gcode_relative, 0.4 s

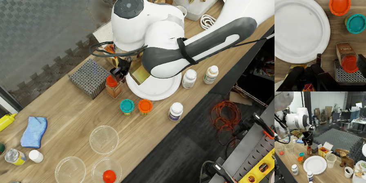R 615 123 162, 2 -1 -100, 2 100 -1, 58. Camera 289 415 989, 29 -29 -91, -71 -71 0

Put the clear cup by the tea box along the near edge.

G91 G1 X34.4 Y-90.3 Z0.1 A-0.1 B0.0 C0.3 S58.0
